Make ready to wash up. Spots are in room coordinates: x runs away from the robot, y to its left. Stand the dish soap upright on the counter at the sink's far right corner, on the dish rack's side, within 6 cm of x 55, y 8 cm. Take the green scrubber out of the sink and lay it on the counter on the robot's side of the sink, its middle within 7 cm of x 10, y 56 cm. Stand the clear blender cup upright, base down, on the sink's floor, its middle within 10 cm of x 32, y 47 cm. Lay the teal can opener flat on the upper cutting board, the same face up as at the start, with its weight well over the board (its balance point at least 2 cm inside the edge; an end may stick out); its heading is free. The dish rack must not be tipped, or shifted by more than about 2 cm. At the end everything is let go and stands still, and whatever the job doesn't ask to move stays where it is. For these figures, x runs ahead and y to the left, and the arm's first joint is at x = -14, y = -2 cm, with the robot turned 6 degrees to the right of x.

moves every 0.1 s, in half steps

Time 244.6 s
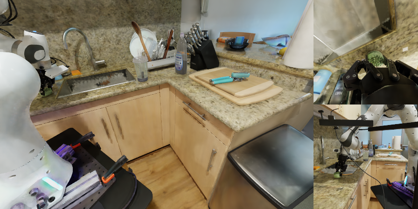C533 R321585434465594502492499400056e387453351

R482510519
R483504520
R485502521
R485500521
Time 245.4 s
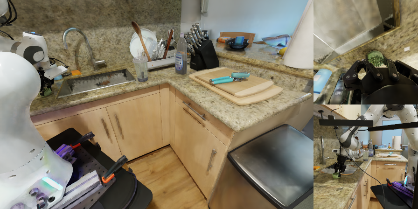C533 R318586435465593503491500400056e386454352

R497502510
R501500506
hold
hold
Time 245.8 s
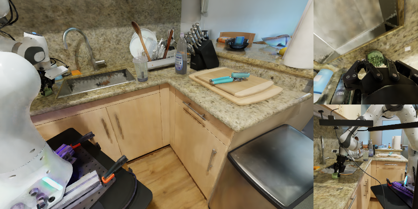C533 R318586437465593504490501400056e385455353

R501498496
R501498496
R502498497
R502498497
R502498497
R502498497
R502498497
R502498497499500502523
R502498497499500502523
R502498497500500500523
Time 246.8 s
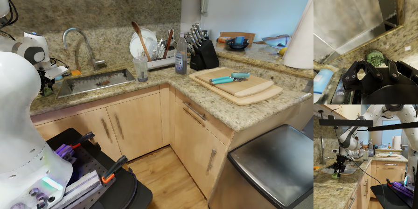C533 R318586437464593504490500401063e385455353

R502498497500498500517
R502498497500498500508
R502498497
R502498497
R502498497
R502498497
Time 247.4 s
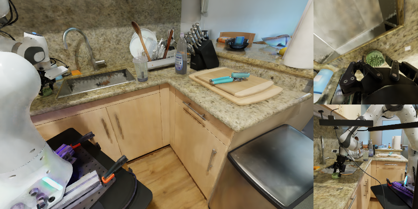C533 R318586437464593504490500401080e385455353

R502498497
R502500497
R504500498
R515472496
